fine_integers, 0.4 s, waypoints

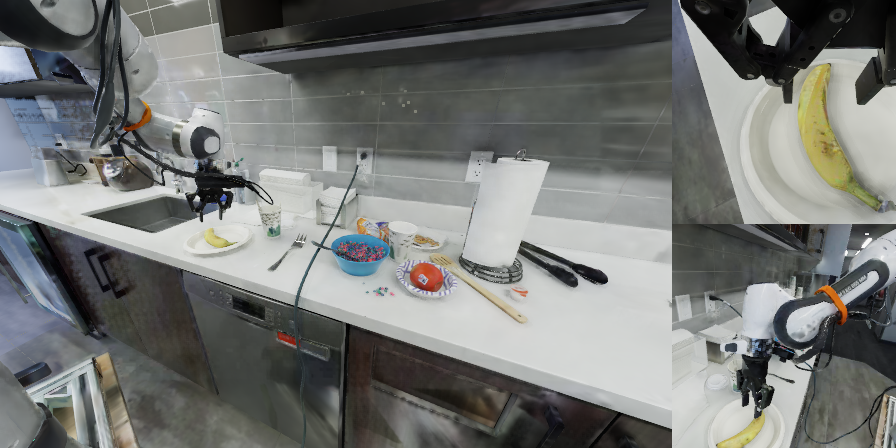R 445 418 100, -11 17 -98, 98 -14 -13, 57. Camera 165 -393 402, 70 59 -40, 65 -76 1
44479,41760,10034,-22328,-19163,-438,5740

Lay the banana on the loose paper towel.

43209,42218,5955,-21295,-21335,-1795,5713
